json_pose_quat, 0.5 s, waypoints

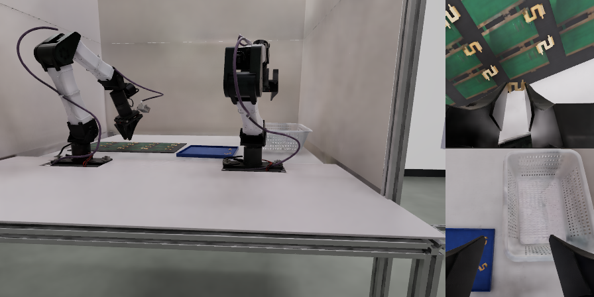R 233 -332 236, 90 -7 -43, -7 -100 0, 94. L 231 233 65, 36 -18 -91, -45 -89 0, 27. Camera -890 -273 226, 98 8 -18, 8 -100 0
{"right": {"position": [0.233, -0.332, 0.236], "rotation": [0.019, 0.845, -0.032, 0.533], "gripper": 0.094}, "left": {"position": [0.231, 0.233, 0.065], "rotation": [0.047, 0.951, -0.228, 0.202], "gripper": 0.027}}

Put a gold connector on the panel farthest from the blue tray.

{"right": {"rotation": [0.020, 0.845, -0.033, 0.534]}, "left": {"position": [0.249, 0.346, 0.058], "rotation": [0.014, 0.976, -0.071, 0.206], "gripper": 0.020}}
